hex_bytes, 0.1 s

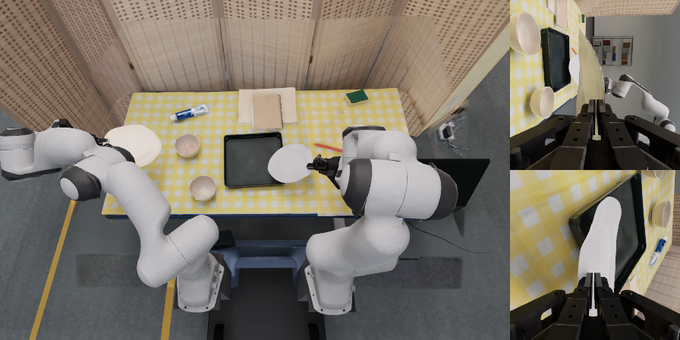R 208 1098 591, -69 64 34, -58 -77 27, 3. L -597 952 627, 99 14 9, 14 -99 2, 3. Camera 1233, -2 89 46, 100 2 0

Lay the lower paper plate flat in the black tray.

81783F84980B7FF814FFF800800800800800800FFF
